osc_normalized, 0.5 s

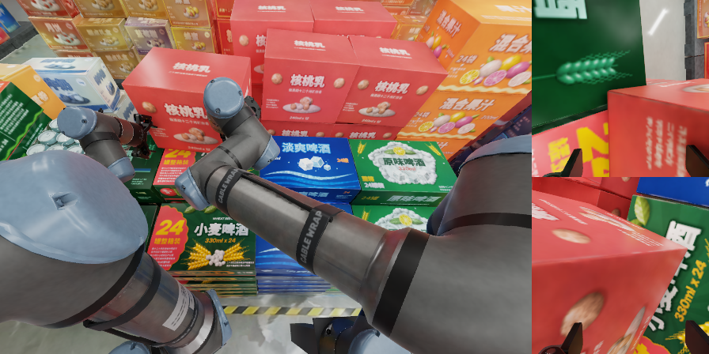R 619 103 1180, 58 16 -80, -77 -22 -61, 87. L 660 376 1091, 60 -9 -80, 79 -12 61, 87. Camera 90 -10 1671, 56 -4 -83, -4 -100 2

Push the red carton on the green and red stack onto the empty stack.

[0.035, -0.010, -0.002, 0.000, 0.000, 0.000, -1.00, 0.025, -0.010, 0.003, 0.000, 0.000, 0.000, -1.00]
